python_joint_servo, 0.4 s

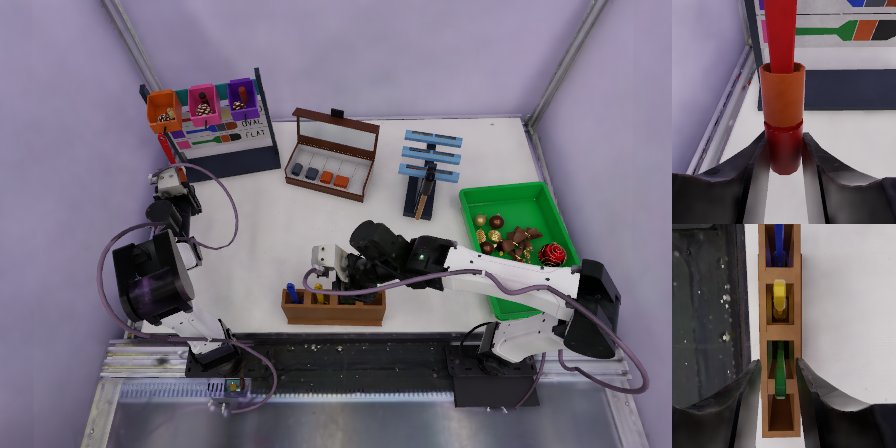R joints 65 79 61 -30 -16 -19, 121 34 174, 1 70 -71, 100 -2 0, 28. L joints 23 95 30 59 13 1, 416 445 140, 98 18 -10, 18 -98 1, 25. Camera -157 29 973, 48 2 -88, 0 -100 -3
right.servo_j([1.127, 1.370, 1.060, -0.524, -0.271, -0.324])
right.gripper.move(0.028)
left.servo_j([0.407, 1.661, 0.527, 1.037, 0.232, 0.012])
left.gripper.move(0.025)

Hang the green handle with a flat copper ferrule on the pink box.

right.servo_j([1.127, 1.373, 1.060, -0.524, -0.264, -0.317])
right.gripper.move(0.026)
left.gripper.move(0.000)
